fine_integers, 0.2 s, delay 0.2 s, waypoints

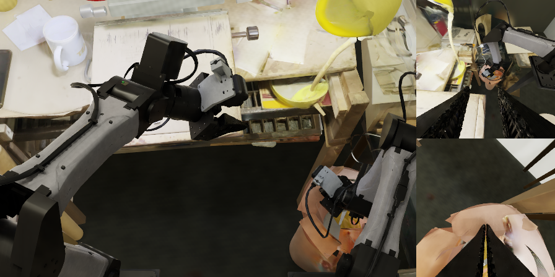R 330 -292 -327, 49 30 -82, 73 -66 19, 5. L 281 -24 191, 14 -83 -54, -99 -15 -3, 49. Camera -114 7 854, 46 3 -89, 2 -100 -2
32959,-29214,-32681,-26491,-12649,-9218,470,28088,-2431,19066,17562,-15270,9863,4900

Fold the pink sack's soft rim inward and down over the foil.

33144,-28702,-31747,-26046,-12504,-9451,492,28128,-2405,19060,17572,-15270,9870,4999
